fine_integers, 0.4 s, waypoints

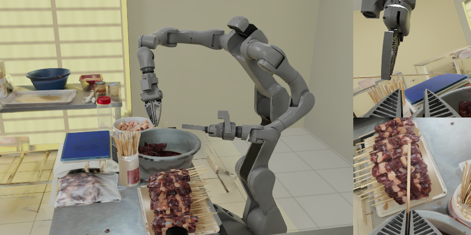R 527 165 295, 1 49 -87, 87 -43 -22, 2. L 382 177 265, 88 -47 4, -43 -84 -34, 29. Camera 968 1692 905, -32 -88 -34, -94 34 0
52738,16510,29455,-23185,-13608,-3704,201,38183,17681,26546,19224,-8564,21949,2943

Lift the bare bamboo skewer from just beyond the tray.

51439,15465,29327,-22605,-16016,-3352,0,39212,18865,26830,18127,-12458,23519,3000
